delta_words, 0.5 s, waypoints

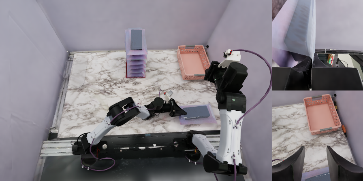R 384 588 448, 14 30 94, 99 0 -15, 43. L 306 866 334, 100 2 7, 2 -100 4, 3. Camera 959, 1 87 49, 100 -1 0

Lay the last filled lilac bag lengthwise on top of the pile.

R right 0 tipaway 0 close 1 L left 6 up 92 near 3 tipaway 2 cw 1 tipright 6 close 3
